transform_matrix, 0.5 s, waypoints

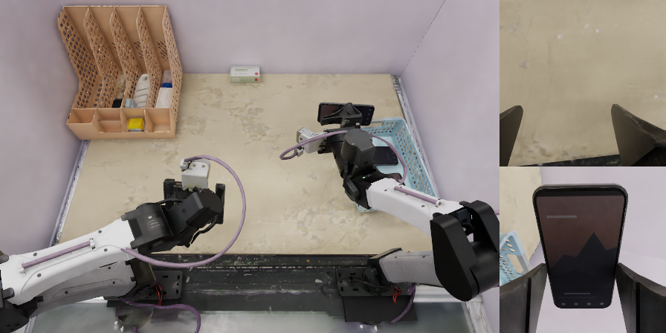R 404 -242 202, 98 5 -20, 20 9 98, 70. L 186 152 137, 78 -8 -62, -11 -99 0, 88. Camera -111 33 859, 48 -1 -88, -2 -100 1
right matrix: -0.070 0.198 0.978 0.404 0.995 0.089 0.053 -0.242 -0.076 0.976 -0.203 0.202; gripper: 0.070
left matrix: 0.617 -0.110 0.779 0.186 -0.071 -0.994 -0.084 0.152 0.784 -0.004 -0.621 0.137; gripper: 0.088

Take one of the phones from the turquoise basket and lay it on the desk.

right matrix: -0.015 -0.123 0.992 0.391 0.998 0.061 0.022 -0.222 -0.063 0.991 0.122 0.222; gripper: 0.028
left matrix: 0.617 -0.109 0.779 0.186 -0.072 -0.994 -0.082 0.152 0.783 -0.005 -0.621 0.137
